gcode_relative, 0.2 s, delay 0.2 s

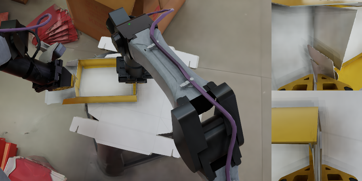R 396 36 26, -1 -1 -100, 12 -99 1, 3. L 360 223 36, 6 -59 -81, 12 -80 59, 0. Camera 118 7 700, 34 4 -94, 10 -99 0

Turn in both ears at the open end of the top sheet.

T1 G91 G1 X0.0 Y0.0 Z0.0 A0.0 B0.0 C0.0 S0.0
T2 G91 G1 X-0.1 Y0.1 Z-0.3
